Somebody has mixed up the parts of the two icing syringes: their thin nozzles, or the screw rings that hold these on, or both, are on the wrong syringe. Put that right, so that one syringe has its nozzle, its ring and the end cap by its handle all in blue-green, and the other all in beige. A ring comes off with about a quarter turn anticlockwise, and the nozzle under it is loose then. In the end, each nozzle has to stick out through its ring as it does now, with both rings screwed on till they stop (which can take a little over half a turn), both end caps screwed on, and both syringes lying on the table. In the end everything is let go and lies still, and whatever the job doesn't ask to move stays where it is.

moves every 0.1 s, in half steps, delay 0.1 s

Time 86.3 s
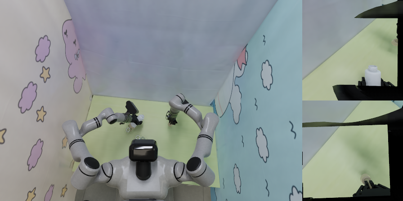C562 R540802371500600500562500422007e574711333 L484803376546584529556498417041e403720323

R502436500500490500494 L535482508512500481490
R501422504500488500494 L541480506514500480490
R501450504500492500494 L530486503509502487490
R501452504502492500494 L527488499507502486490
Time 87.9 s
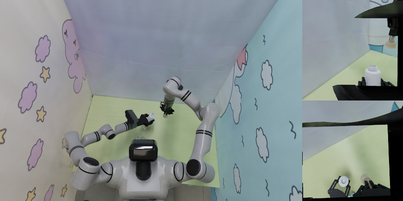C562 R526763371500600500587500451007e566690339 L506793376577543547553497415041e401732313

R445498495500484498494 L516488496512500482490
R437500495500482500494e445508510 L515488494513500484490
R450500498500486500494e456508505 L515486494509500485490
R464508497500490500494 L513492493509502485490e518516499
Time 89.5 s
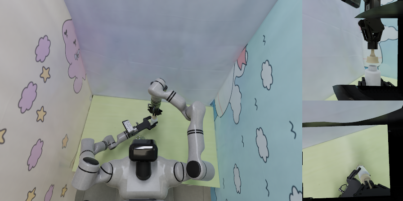C562 R509766370500600500594500466007e551692341 L512788371586501550550501414041e417746307

hold
hold
hold
R500510498
R501518498
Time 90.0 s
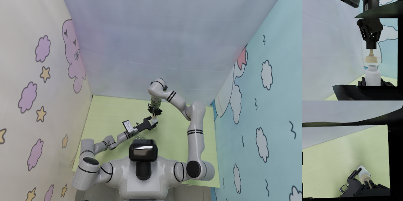C562 R509766370500600500594500466007e551692341 L512788371587501550550501413041e417746306

R503520497
R501516498
R501514498
R501516498
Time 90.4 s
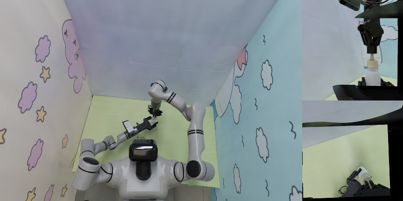C562 R509769370500600500594500467007e552694341 L512788371587501550550501413041e417746306

R501516498
R501512498
R500504498
hold
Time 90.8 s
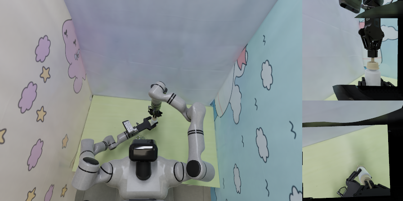C562 R510771369500600500594500467007e553695341 L512788371587501550550501413041e417746306

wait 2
R500502500500500500534
R500500500500500500534
R500500500502500500526
R500500500500500500508
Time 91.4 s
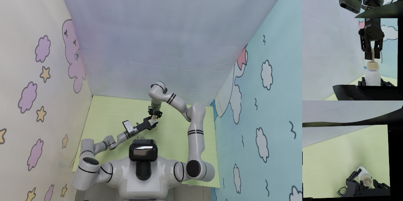C562 R509772369500600500594500466036e553695341 L512788371587501550550501413041e417746306

hold
hold
hold
hold
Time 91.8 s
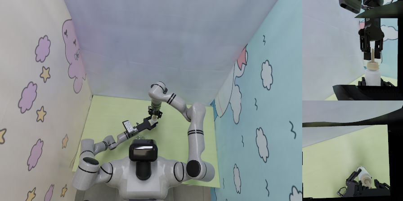C562 R510772369500600500594500466040e553696341 L512788371587501550550501413041e417746306

R500506500
R500512500
R500516500
R500516500
R500516500
R500510500
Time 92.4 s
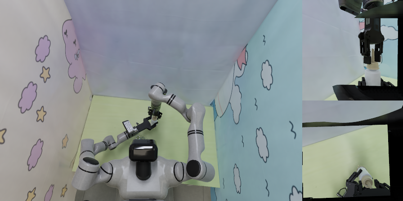C562 R509774369500600500594500466040e553697341 L512788371587501550550501413041e417746306

R500504500
hold
hold
hold
R500502502500500500461
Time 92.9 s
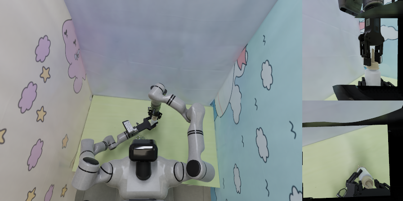C562 R509775369500600500594500466040e553698341 L512788371587501550550501413041e417746306

R500502500500500500461
R502500500500500500472
R502500500500500500472
R500500500500500500472
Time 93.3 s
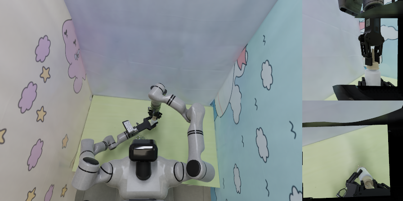C562 R509775369500600500594500467029e553698341 L512788371587501550550501413041e417746306

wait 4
R500500500500524500490
R500502500500548500490
R500504500500570498490
R500504500500584498490
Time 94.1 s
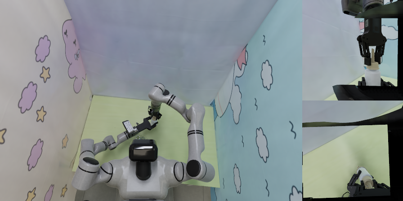C562 R509776369500600500582500443029e553698341 L512789371586501550550501414041e416746306

R500504500500588500490
R502504501500588500490
R502504501500588500490
R502504500500590498490
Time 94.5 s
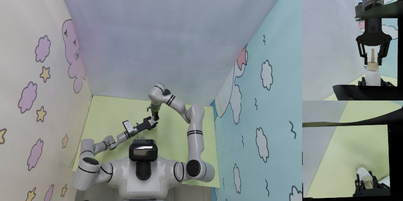C562 R509776369500600500528500404029e552699341 L512789371586501550550501414041e416746306

R502502500500590498490
R502502500500588500490
R502502500500588500490
R502504500500588500490e497520497 L500504500
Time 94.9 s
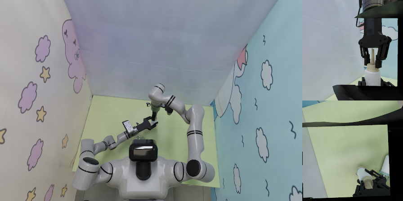C562 R509776369500600500459500409029e552701340 L512788371587500550550500413041e416746306

R500504500500588500490e495522497 L500504500
R502510500500588498490
R502508500500588500490
R502504500500590500490
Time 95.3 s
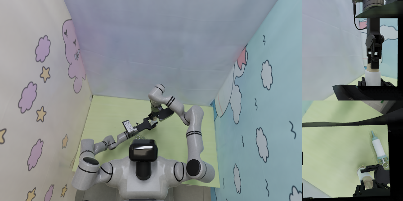C562 R509777369500600500410500456029e551704340 L512789371586501550550501414041e416746306

R502502500500588500490
R502502500500588498490
R500500500500500500490
R500500500500500500490
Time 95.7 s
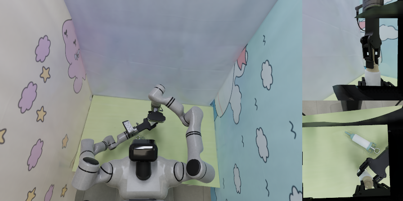C562 R509778369500600500400500509029e551706340 L512789371587501550550501413042e416746306

R502500500500528500490
R500502500500508500490
hold
R500502500500512500490
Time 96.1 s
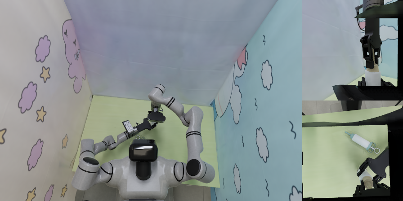C562 R509777369500600500401500515029e551706340 L512789371587501550550501413042e417746306

R500502500500522500490
R502500500500516500490
hold
hold
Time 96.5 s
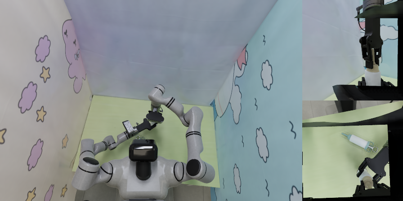C562 R509777369500600500403500524029e551706340 L512789371587501550550501413042e417746306

hold
R500502502500502500514
R500502502500502500514
R500500500500500500512
R500500498
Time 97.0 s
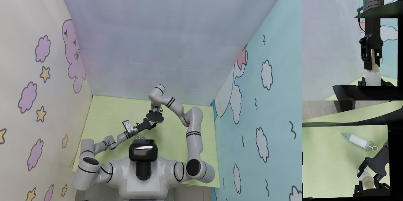C562 R509778369500600500403500525040e551706340 L512788371586500550550500414042e417746306

hold
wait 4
R498470500
R498440500
R499446504
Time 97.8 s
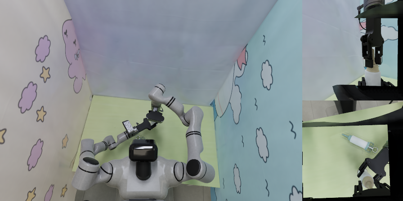C562 R509774369500600499403500524042e551704340 L512788371586500550550500414042e417746306

R502446501
R504434499
R502446501
R526468489 L496504507492498510490e471492491
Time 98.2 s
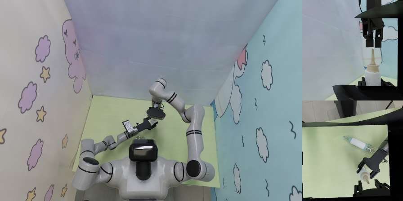C562 R510762368500600500403500524042e551698341 L512788371586500550550500414042e416746306

R547480474 L493504514486498520490e447478495
R562490468e575490493 L482508517486498524490
R564498467e580488488 L478514518486498524490
R566498469 L480510518487498522490
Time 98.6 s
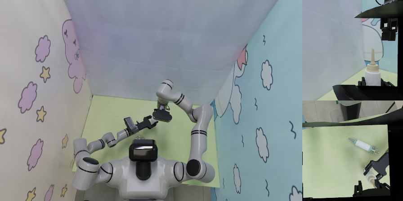C562 R519759363500600500403500523042e561696340 L512789373585516550551499414042e408742307

R566500467 L480508518487496522490
R566500467 L477510516487498522490
R564500467e573480469 L476510512487498522490
R539500482e550470479 L469512516484498527490
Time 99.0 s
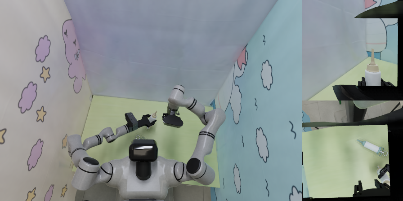C562 R532759355500600500403500523042e575697336 L508791376581534548552498415042e403735310

R514498498 L466518513481498530490
L456518515481498532490
L455518509481498532490
Re505478497 L449520509481498532490
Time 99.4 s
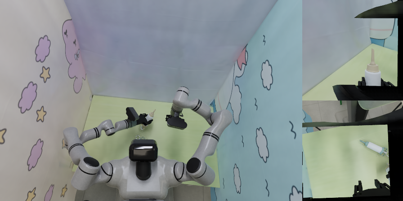C562 R535759354500600500403500524042e580694334 L501795377571557543554497416042e401726318

Re505476497 L445522504481498532490
R499496504 L441520503481498532490
L440520499481498532490
L434522500483496531490
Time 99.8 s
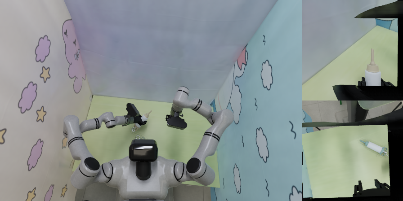C562 R535759354500600500403500524042e581691333 L490801376555577533555497417041e403711327

L434522494483496529490
L459514494488498518490
Re503482497 L461514491489498515490
Re503482497 L445522485485498522490e504508501
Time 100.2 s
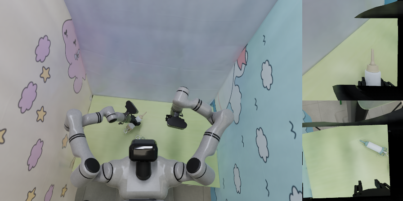C562 R535759354500600500403500524042e581691333 L479805375539589525557498418041e407703332

L448520489486498520490e502514500
L453522479486496518490
L441526472485496520490
L447522478486498520490
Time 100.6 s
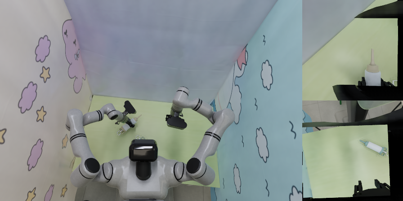C562 R535759354500600500403500525042e581689333 L468810371525595516558498419041e408704332

L447522476486498518490
L446522473486500518490e503520497
L439524470486498520490e501524496
L442524467486498520490
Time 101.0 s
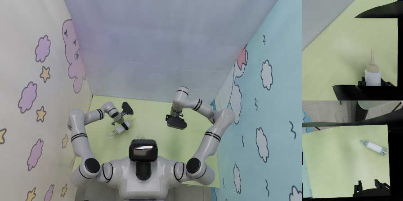C562 R535759354500600500403500524042e581689333 L456814367511599507559499419041e410705333

L449518472487500516490
L461512477491500513490
L470510481494498510490
L482516488495500505490e500524494
